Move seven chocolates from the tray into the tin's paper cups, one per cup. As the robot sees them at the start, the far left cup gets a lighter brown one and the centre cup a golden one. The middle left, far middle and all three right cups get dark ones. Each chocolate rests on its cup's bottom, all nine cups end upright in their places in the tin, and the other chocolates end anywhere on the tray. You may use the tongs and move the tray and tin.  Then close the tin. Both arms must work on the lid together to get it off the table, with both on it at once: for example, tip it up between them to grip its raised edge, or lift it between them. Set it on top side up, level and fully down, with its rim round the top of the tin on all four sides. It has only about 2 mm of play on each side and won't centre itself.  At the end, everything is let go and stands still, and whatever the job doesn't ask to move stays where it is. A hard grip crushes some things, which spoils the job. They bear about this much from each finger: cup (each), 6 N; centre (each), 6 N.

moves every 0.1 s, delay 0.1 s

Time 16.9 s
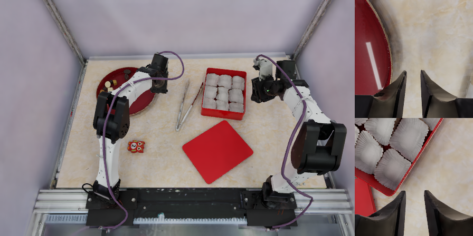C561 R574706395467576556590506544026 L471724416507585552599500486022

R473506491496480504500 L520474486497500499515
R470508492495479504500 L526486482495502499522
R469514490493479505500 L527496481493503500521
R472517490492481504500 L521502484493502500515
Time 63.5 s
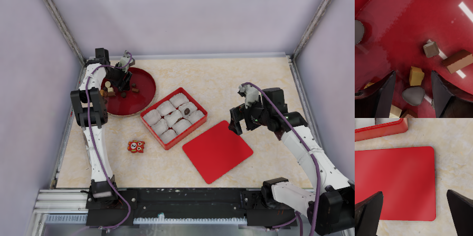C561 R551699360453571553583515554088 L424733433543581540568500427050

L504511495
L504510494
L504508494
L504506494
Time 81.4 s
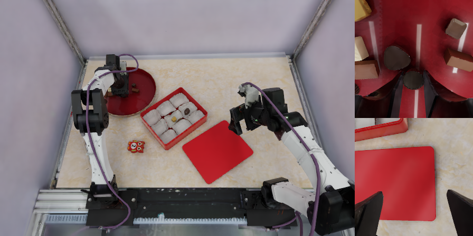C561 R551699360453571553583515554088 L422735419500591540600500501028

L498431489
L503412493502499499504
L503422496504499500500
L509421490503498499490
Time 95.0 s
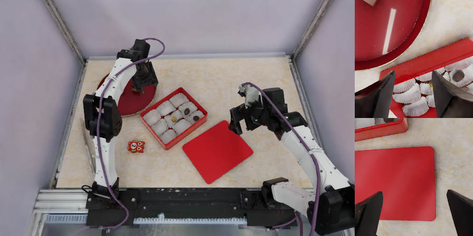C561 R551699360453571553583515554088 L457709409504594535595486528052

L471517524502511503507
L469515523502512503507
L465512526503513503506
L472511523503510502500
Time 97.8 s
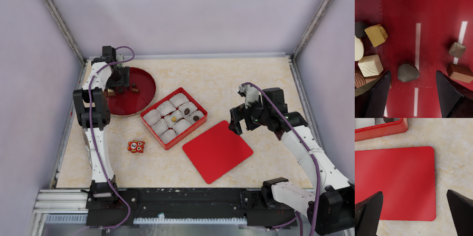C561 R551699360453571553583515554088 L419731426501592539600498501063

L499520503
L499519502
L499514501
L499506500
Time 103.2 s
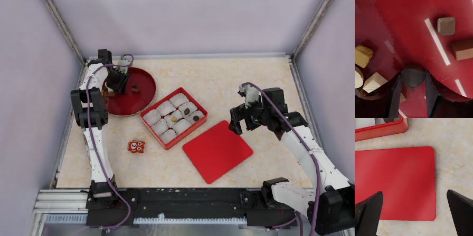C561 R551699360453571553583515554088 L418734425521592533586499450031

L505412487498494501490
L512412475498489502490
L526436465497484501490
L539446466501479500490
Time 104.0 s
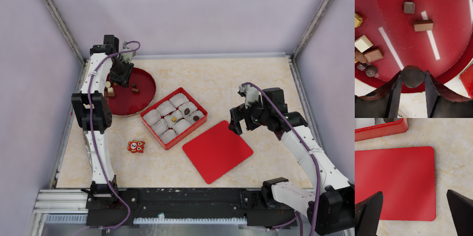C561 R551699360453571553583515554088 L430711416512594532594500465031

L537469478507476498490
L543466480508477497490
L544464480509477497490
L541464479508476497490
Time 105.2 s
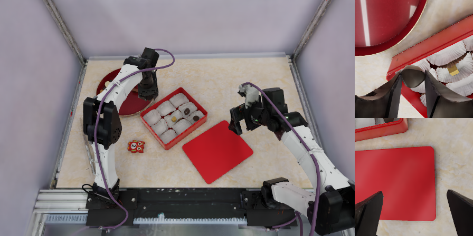C561 R551699360453571553583515554088 L462711395495595529599501513031

L524472472502480499490
L527473471502477500490
L533476470502477500490
L536479471502477501490
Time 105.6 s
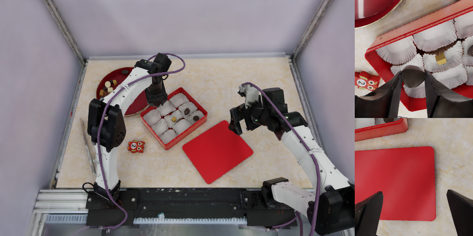C561 R551699360453571553583515554088 L471710387490596525596503527031

L535483474502476501490
L533490474501475502490
L530493473500475502490
L526492473501476502490
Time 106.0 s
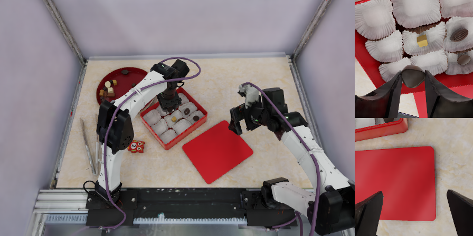C561 R551699360453571553583515554088 L484710379486596523591503542031

L519488479502480502490
L512491486503484501490
L507495492503488500490
L504498495503490499490
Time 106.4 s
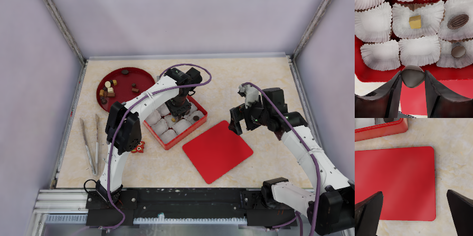C561 R551699360453571553583515554088 L492713373483597519584504555031

L503500495502493499490
L503501495502494499490
L505498495502496499490
L506497495502496499490
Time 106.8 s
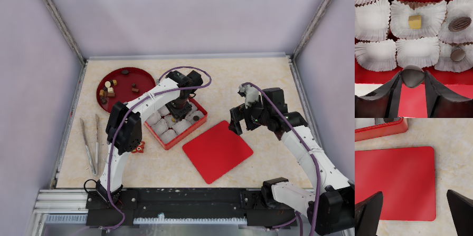C561 R551699360453571553583515554088 L493716373482597519580503559031

L506497495501497498490
L506498494501497499490
L504498494500497499490
L503495494500497499490
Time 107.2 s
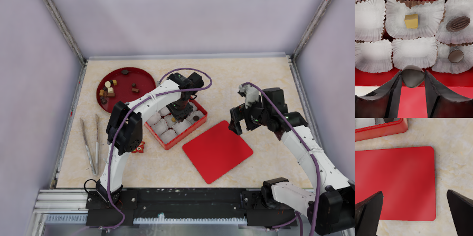C561 R551699360453571553583515554088 L494718373483597520580502560031

L502493494
L501492493
L501491493
L501491493
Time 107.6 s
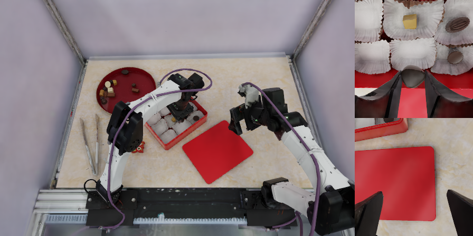C561 R551699360453571553583515554088 L495719373483597520579501561031

L501491493
L500491494
L499491497
L499491499
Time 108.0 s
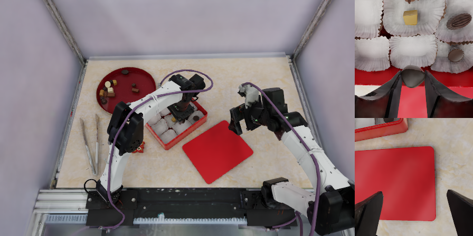C561 R551699360453571553583515554088 L496719372483597519578502562031

L500491501
L501491502
L502491503502500498490
L502492504503500498490
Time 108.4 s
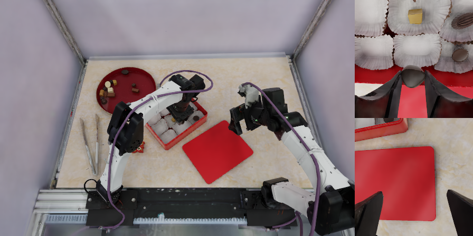C561 R551699360453571553583515554088 L495718371482597518578503562031

L502493503
L501495502
hold
L499502501
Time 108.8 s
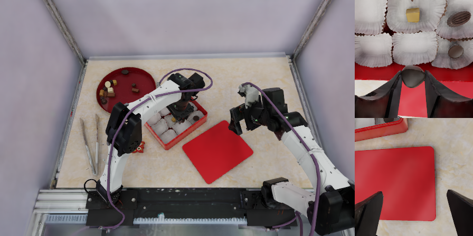C561 R551699360453571553583515554088 L495716371484597520578501562031

L499503501
L499503500
L499503500
L499503501
L499503501
L499503500
L500503500
L499503500
L501515503
L503526504501500499490
L503526504
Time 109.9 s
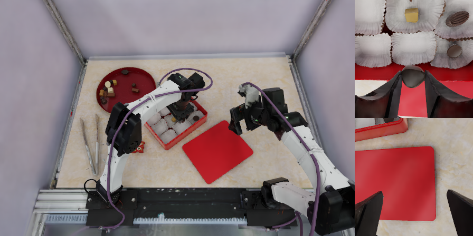C561 R551699360453571553583515554088 L496717372484597520578500562031

L502529502
L503525504
L501528502
L500527501
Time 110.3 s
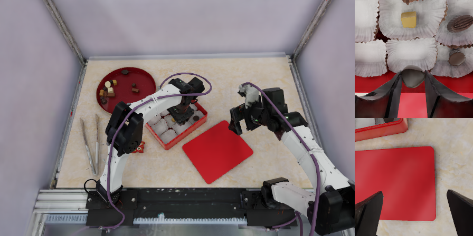C561 R551699360453571553583515554088 L496723372485597521578498562031

L500521501
L500520501
L499519500498500502490
L497521498497500503490
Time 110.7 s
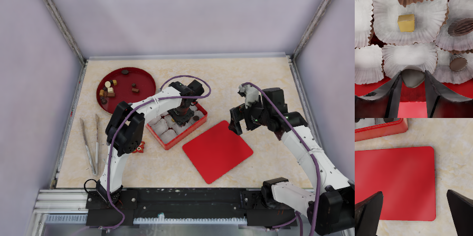C561 R551699360453571553583515554088 L496726372486596522578497562031

L496522497497500503490
L495524496497500503490
L495526495496500504490
L496522496497500503490
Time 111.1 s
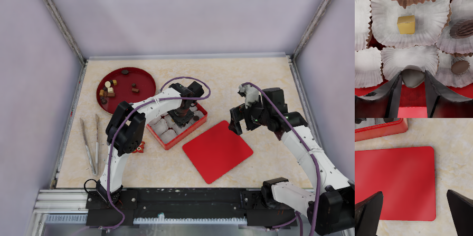C561 R551699360453571553583515554088 L496729372486597522578497562031

L497518497497500503490
L497516497497500503490
L497514497497500503490
L497514497497500503490
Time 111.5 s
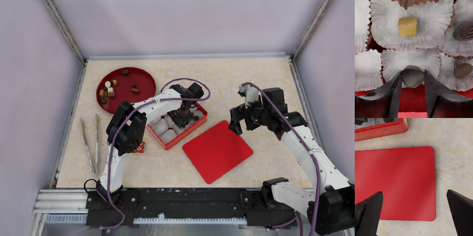C561 R551699360453571553583515554088 L496730372486597522578498562031

L497514497497500503490
L497513498498500502490
L497508498
L498503499
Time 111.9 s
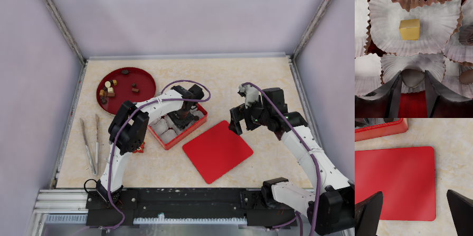C561 R551699360453571553583515554088 L496733371484597520578501562031

hold
L500498501
L500498501
hold
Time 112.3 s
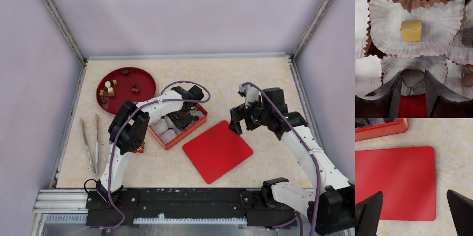C561 R551699360453571553583515554088 L495734371483597519578501562031

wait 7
L500499500500500500514
L500499500500500500507
L500499500500500500505
hold
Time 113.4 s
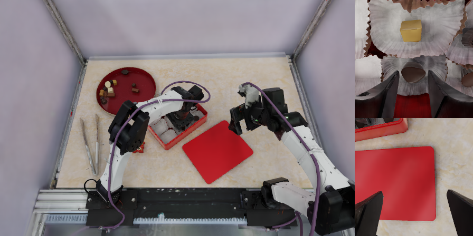C561 R551699360453571553583515554088 L495734371483597519578501562039

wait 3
L498482499
L497465498
L493444501501502500500
L491425506503504499500
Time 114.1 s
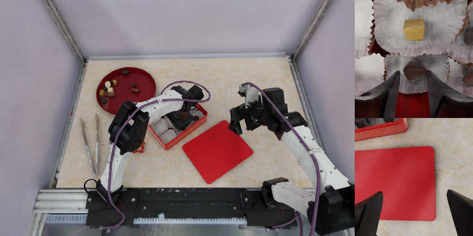C561 R551699360453571553583515554088 L495732371482597518578502562038

L484430516505509498500
L474444524505512499500
L467464527504514501500
L467482532504517502500
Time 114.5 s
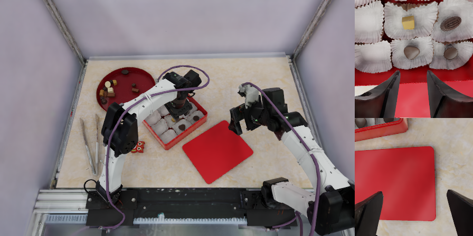C561 R551699360453571553583515554088 L492713375487596524582497558038

L471490535506520500500
L478491535508520498500
L478491538508522497500
L477491538508523496500
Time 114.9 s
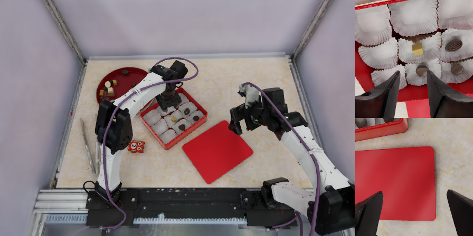C561 R551699360453571553583515554088 L481712385488595528589498546038

L481492534507523496500
L480494535507523496505
L480495537507523497505
L480496540508523497500
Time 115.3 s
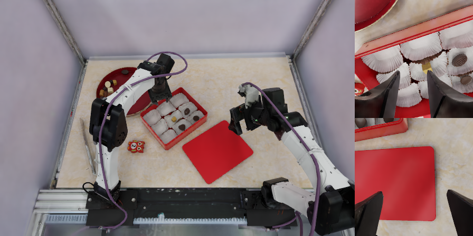C561 R551699360453571553583515554088 L472712394493594533595496530040

L477498542508523497506
L477501545508524498506
L478504547507524498500
L489505538506519498500
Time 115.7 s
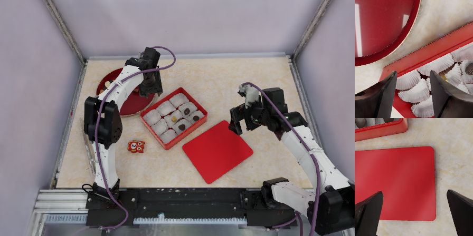C561 R551699360453571553583515554088 L462712403499593538599496513047

L489504537506520498505
L486502536507521497505
L482498542508522497500
L473500544507523497506
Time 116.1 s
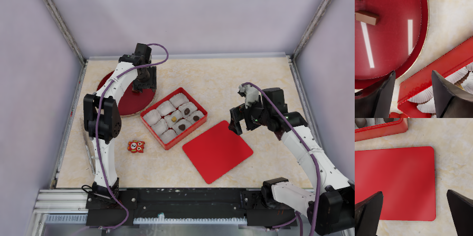C561 R551699360453571553583515554088 L455713411504592539600497498051

L469502542506524498506
L474505534504524498500
L476511529502525498500
L478515528502525497500
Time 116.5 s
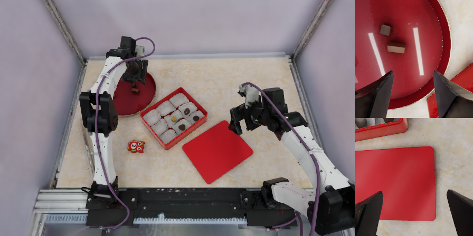C561 R551699360453571553583515554088 L443713422510590543598498482057

L480517528502524496500
L485528525503520496500
L492533522504516496500
L500535520506514496500
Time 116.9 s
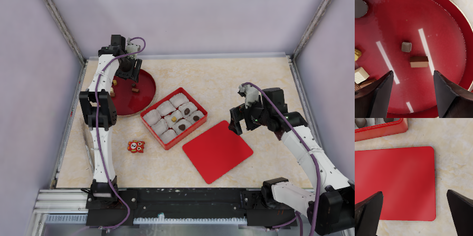C561 R551699360453571553583515554088 L434718430516590541594499466057

L505531521507511496500
L506531517506508496500
L505528514505505496500
L504526511504503496500
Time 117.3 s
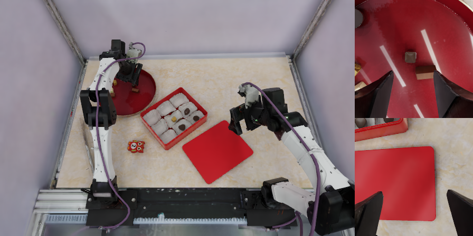C561 R551699360453571553583515554088 L434726432519589541591500459057

L504521510504503497500
L504517511504502497500
L504515510503502497500
L504515509503502497500
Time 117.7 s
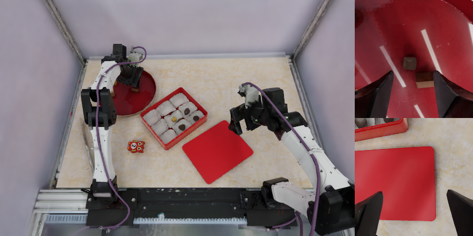C561 R551699360453571553583515554088 L434731432519589542591500459057

L504517507502502497500
L504520506502501497500
L504516506502501498500
L504514506502502498500
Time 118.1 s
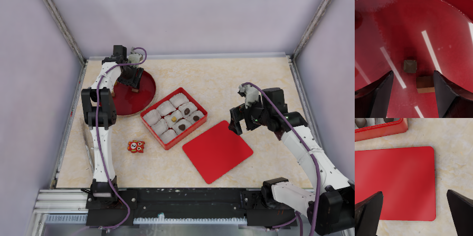C561 R551699360453571553583515554088 L434733432519589542591500459057

L504509507502502498500
L504508508502502497500
L504508507502502497500
L504508507502502497500
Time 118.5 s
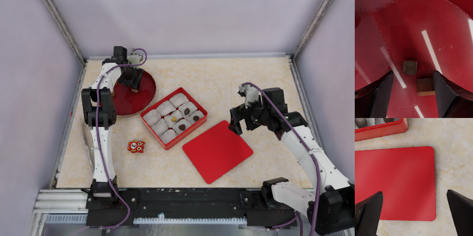C561 R551699360453571553583515554088 L434734432519589542591500459057

L504507506502502497500
L504506505501502497500
L504504503
L502504501
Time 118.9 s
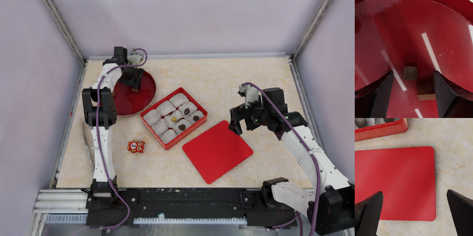C561 R551699360453571553583515554088 L434735434520588544591500459057

L502504500
L501504499
L500504498
L500504498
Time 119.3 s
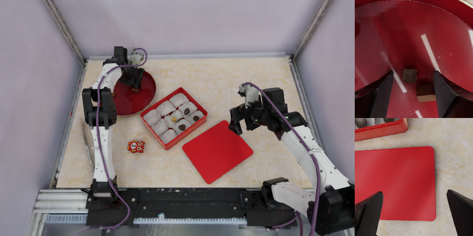C561 R551699360453571553583515554088 L435735434521587544591500458057

L500504498
L500504498
L499504497
L499504496
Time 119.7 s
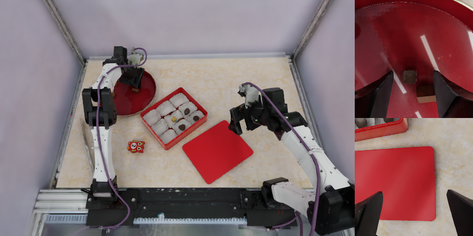C561 R551699360453571553583515554088 L435735435522587544591499457057

L499504496
L497504497498499501483
L495504498498499501483
L496504498498499501460
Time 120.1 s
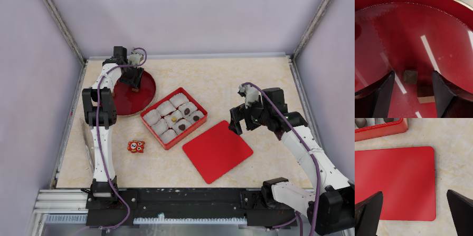C561 R551699360453571553583515554088 L434735435522587545591499458047

L500504496498500500469
L501504494497500500477
L502504493497500500494
L502504493497500500494
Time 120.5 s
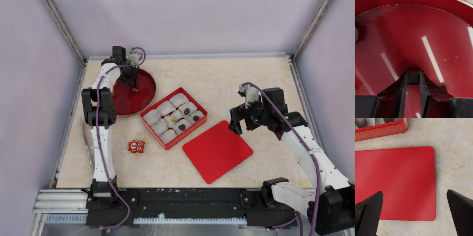C561 R551699360453571553583515554088 L433735436521586546591500458017

L502504493497500500494
L502488491496500500504
L501472489496500500500
L503450486494500500500
L505429489496501500500
L512414487501503500500
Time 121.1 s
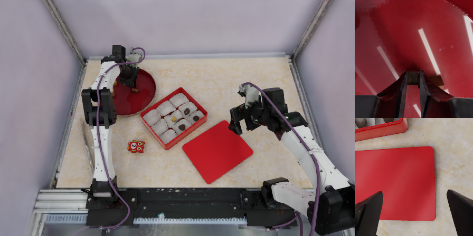C561 R551699360453571553583515554088 L433731433522589539591496458017

L518414475503505499500
L527438460501508499500
L535446458504511498500
L539445466510512497500
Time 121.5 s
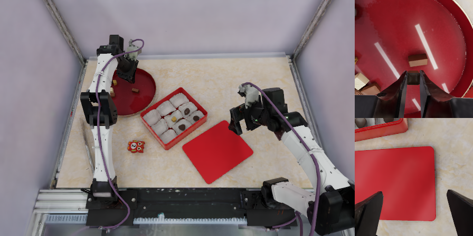C561 R551699360453571553583515554088 L437718426524591533589493456017

L538446474514512496500
L534452480515510496500
L531459477513509496500
L522463487512507497500
